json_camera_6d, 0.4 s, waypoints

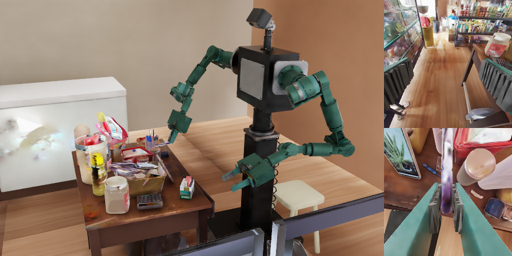R -119 70 2051, -40 91 10, -54 -32 78, 13. L 151 219 1441, -89 43 -17, -33 -34 88, 80. Camera 948, 0 -94 -34
{"right": {"position": [-0.119, 0.070, 2.051], "rotation": [-0.745, -0.253, -0.617, -0.537, -0.321, 0.780], "gripper": 0.013}, "left": {"position": [0.151, 0.219, 1.441], "rotation": [-0.324, -0.833, -0.449, -0.332, -0.344, 0.878], "gripper": 0.080}}

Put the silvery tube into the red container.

{"right": {"position": [-0.233, 0.094, 2.033], "rotation": [-0.825, -0.300, -0.479, -0.358, -0.378, 0.854], "gripper": 0.009}, "left": {"position": [0.151, 0.219, 1.441], "rotation": [-0.325, -0.833, -0.448, -0.332, -0.343, 0.879], "gripper": 0.080}}
